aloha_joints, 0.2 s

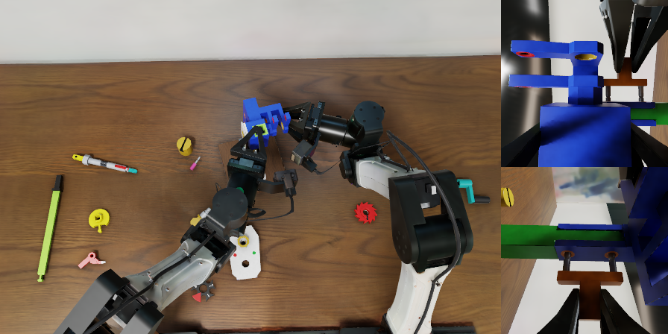R joints 8 122 65 59 -65 -88, 465 -31 199, 29 96 0, 0 -1 100, 15. L joints -40 90 37 54 -22 90, 389 20 247, 96 -29 1, 1 1 -100, 52. Camera 50 42 932, 38 -1 -93, -3 -100 0
[-0.692, 1.577, 0.637, 0.939, -0.385, 1.573, 0.58, 0.145, 2.129, 1.133, 1.021, -1.132, -1.544, 0.17]

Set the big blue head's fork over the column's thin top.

[-0.691, 1.576, 0.638, 0.937, -0.386, 1.574, 0.12, 0.159, 2.131, 1.134, 1.031, -1.124, -1.538, 0.00]
